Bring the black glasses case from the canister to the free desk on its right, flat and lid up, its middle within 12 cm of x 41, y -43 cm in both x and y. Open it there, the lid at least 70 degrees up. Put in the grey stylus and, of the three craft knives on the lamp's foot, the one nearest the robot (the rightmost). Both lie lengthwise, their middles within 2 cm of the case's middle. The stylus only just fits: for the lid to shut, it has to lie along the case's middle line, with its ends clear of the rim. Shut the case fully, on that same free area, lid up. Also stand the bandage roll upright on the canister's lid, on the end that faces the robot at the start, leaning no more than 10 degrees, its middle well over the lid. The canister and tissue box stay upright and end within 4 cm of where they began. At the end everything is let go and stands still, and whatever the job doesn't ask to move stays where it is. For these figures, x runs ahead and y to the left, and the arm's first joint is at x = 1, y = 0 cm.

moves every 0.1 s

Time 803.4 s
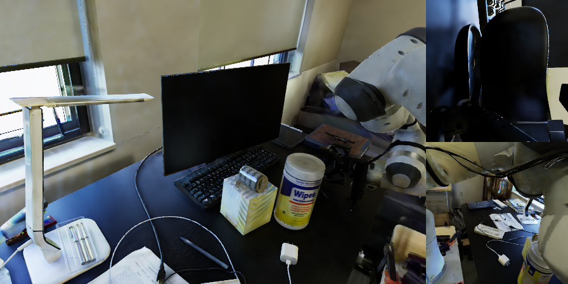C529 R604637469423517561493402518089e589535386

R500502503
R498501502
R497500501
R498500500
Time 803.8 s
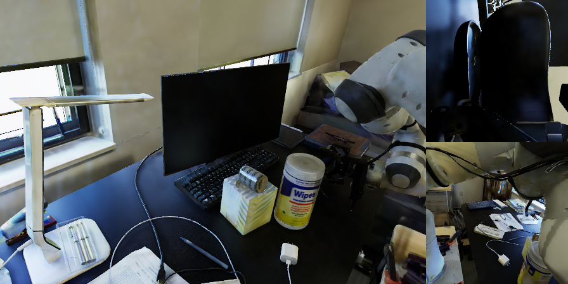C529 R604637470422516561493402517089e590536387

hold
hold
R502499491496500499500
R505498484493500497500
R509494474487499495500
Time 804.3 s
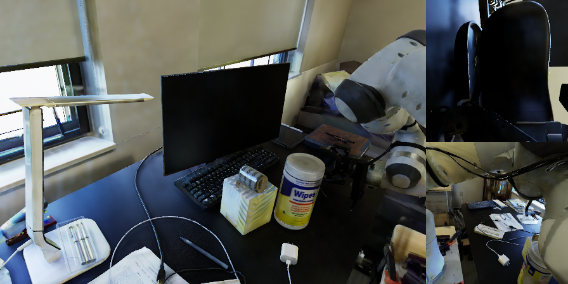C529 R605638469422518560492402519089e589536387

R512490465481497492500
R510480469475491490500
R506473476471486488500
R503469486469481486500
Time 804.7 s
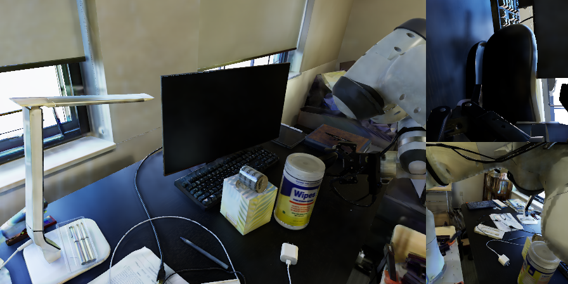C529 R607633460418536544480409537089e586532384

R502468493468478485500
R499470500468479481500
R498472503468480478500
R492473507472485471500
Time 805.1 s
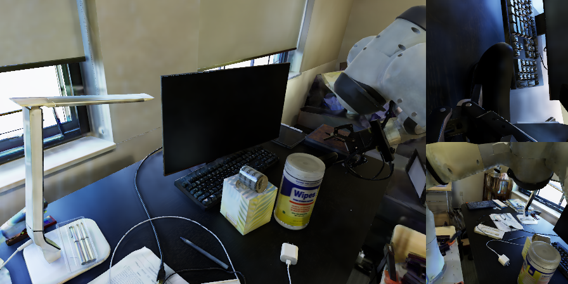C529 R607625459418554517460424552089e584528382

R487475511475490465500
R484478515481496459500
R481481518486501455500
R482482520490503453500
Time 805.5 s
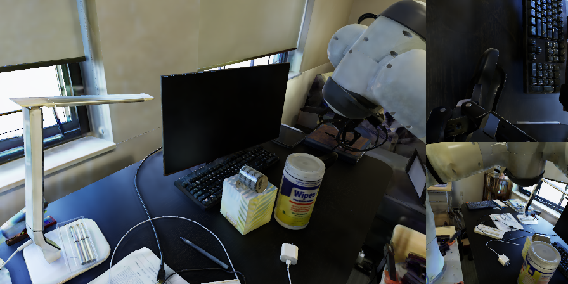C529 R600615463442581495433456560089e573528374

R484481520492504453500
R490482519494504457500
R495483519495505462500
R502487517497505470500
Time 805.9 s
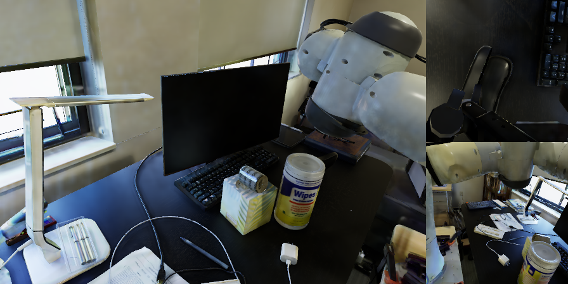C529 R592611467475596489423487562089e562533365

R507489515498504477500
R510491512500504485500
R510491509501503490500
R509490508501503493500
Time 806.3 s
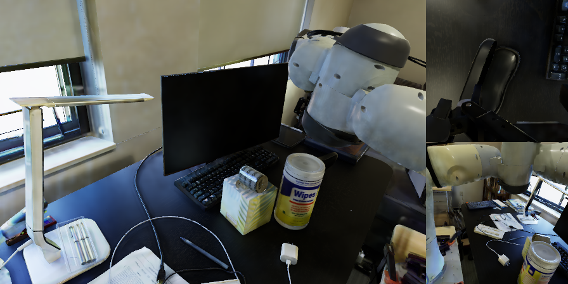C529 R592611469487598487423498563089e561537365

R508489507502503494500
R506489507502503495500
R505489507502503495500
R503491506501502496500
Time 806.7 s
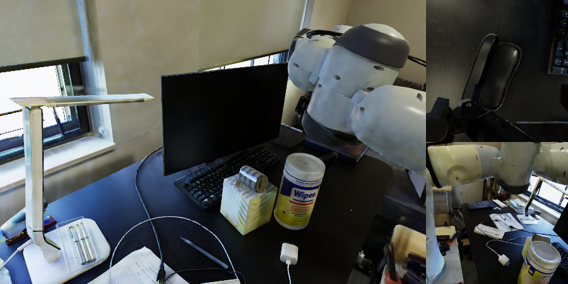C529 R594609470490599488424500564089e561537365

R501494504
R500497502
hold
hold
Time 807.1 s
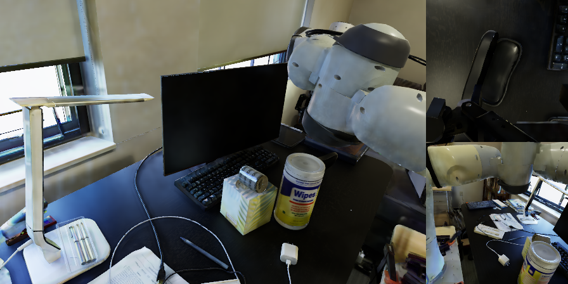C529 R594608471492599489424501565089e560537365

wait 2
R495497495500496501500
R490494490500492501500
R475484476499481502500
R461474462499471502500
R445466444499463503500
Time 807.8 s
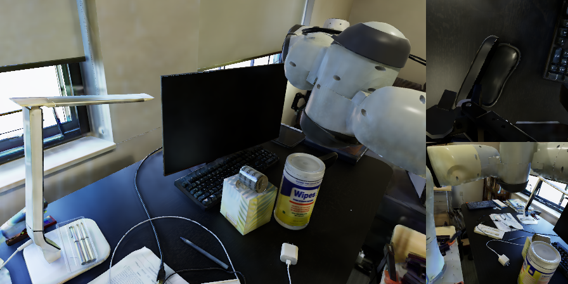C529 R591606469495599488417503555089e559536362

R435462431500458504500
R432466421502459504500
R433472415504461505500
R436482412507465505500
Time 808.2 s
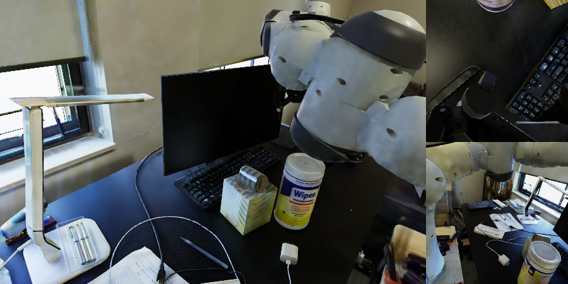C529 R570595452500599489402502519089e549531342

R440490412510469506500
R444497414513472506500
R447501417516475506500
R447502419518476506500
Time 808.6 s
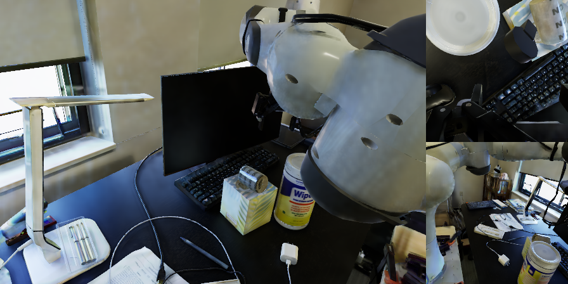C529 R547592424498600499401498488089e545531305

R449502422520477506500
R450501424521477506500
R451500426521477506500
R453507428520476506500e556527400
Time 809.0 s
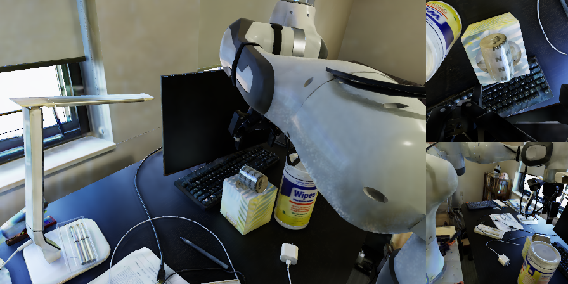C529 R528593401492599515406497467089e554537273

R455513429520474506500e563521411
R463533434516471506460
R470550438511469505460
R483567450507469504460e542507463
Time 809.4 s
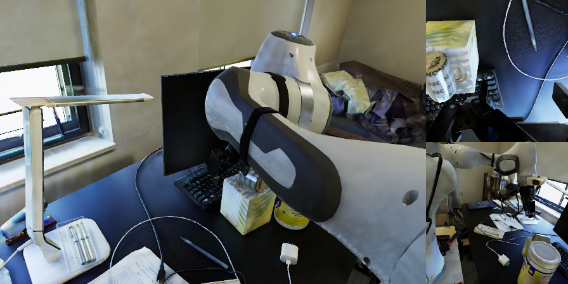C529 R513604378482595524419499442072e570543252

R491576461506469503469e528504478
R494580474504472502478
R492581480502475502488
R490569491501482503500
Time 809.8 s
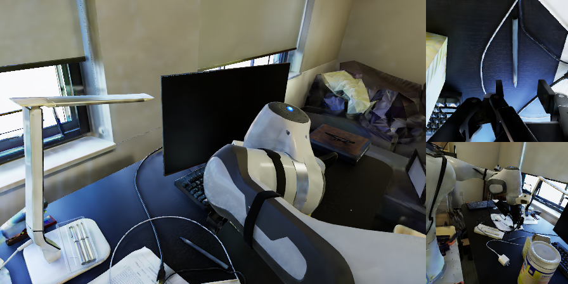C529 R510630368477595521436501423045e575549248

R487558502501488503500e480500516
R487539510502493503500e477494518
R488525514502496503500
R491510512501497504500
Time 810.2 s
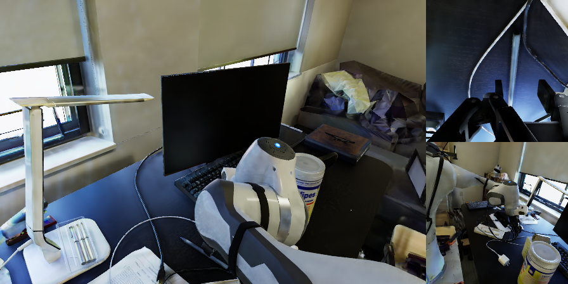C529 R507645368476595520441502419046e571552250

R494500508500498504500
R497496506501498504500
R499494504501498504500
R500494504501498504500
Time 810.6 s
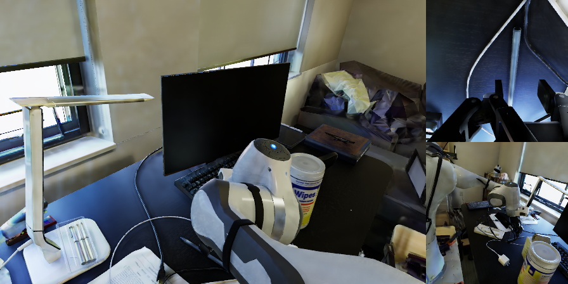C529 R505645369475595520442501419046e569551252

R501495504501498504500
R503496503501498503500
R505497502
R504498500
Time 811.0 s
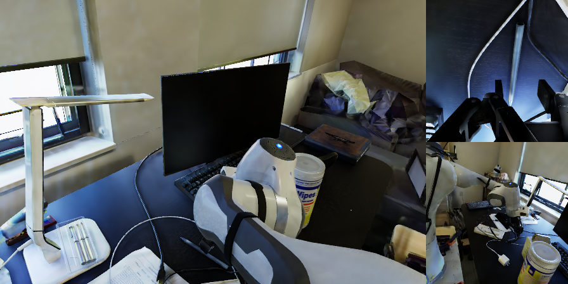C529 R505644370472594520443501418046e569549252

R502499499
hold
hold
hold
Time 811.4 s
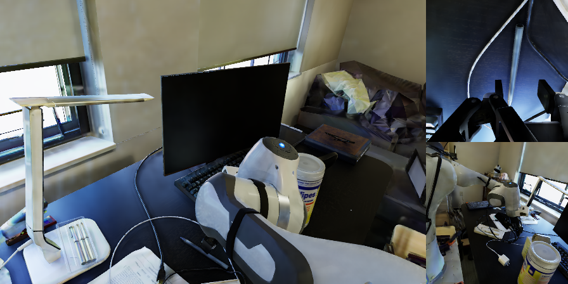C529 R506644369472594520443500418046e569548252

hold
hold
R499505502500500499473
R498509502500500499473
R496514504500500500476
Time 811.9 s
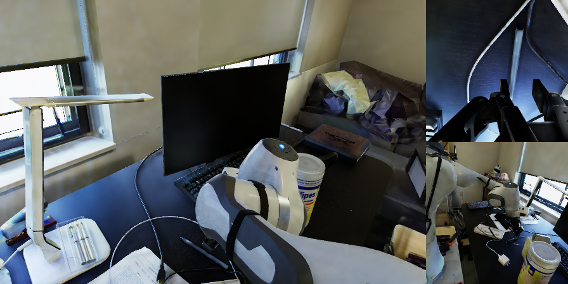C529 R506645369472594519443500418029e569548253

R494517505501500500485e489503509
R493518508501500500495e487502512
R492519508
R491516506
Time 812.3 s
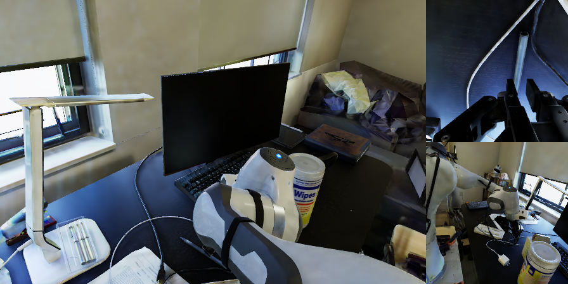C529 R506650370472594520443501418019e567549254

R491513506
R492511505e489498511
R493510505e489498511
R494510504
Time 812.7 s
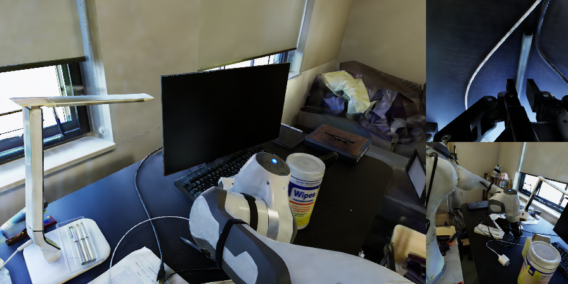C529 R505653371472594520443501418019e565549256

R494508503
R495505502
R495503502
R496502502
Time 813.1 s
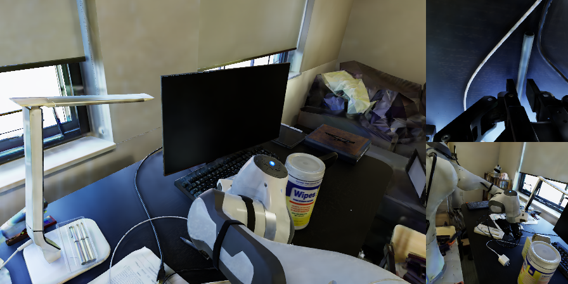C529 R504654371472594520443501418019e564550257

R497502502
R497502502
R497502501
R498501501
hold
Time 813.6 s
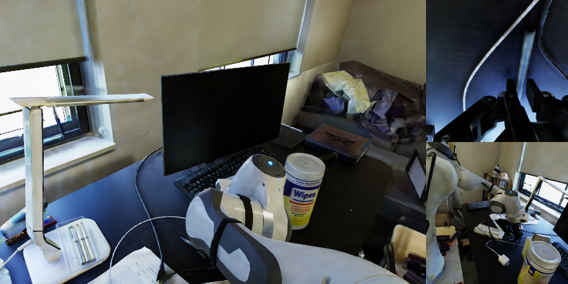C529 R503655371472594520443500418019e563549258

hold
hold
hold
hold
hold
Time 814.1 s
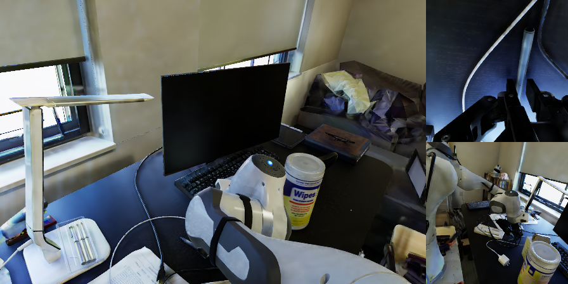C529 R503655371472594520443500418019e563549258

R501500500500500499482
R501500500500500499482
R501500500500500499485
R501500500500500499492
